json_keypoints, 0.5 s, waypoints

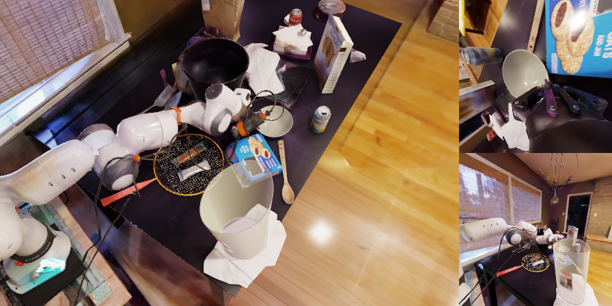R 901 -134 53, 49 -22 -84, -77 35 -54, 4. Camera 236 -654 1174, 37 38 -85, 72 -69 0
{"arm": {"points": [842.7, -107.0, 154.5, 910.3, -137.9, 59.5, 892.0, -129.6, 46.8]}}

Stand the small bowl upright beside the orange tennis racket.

{"arm": {"points": [838.0, -110.2, 211.0, 905.6, -139.8, 115.9, 890.1, -133.1, 104.9]}}
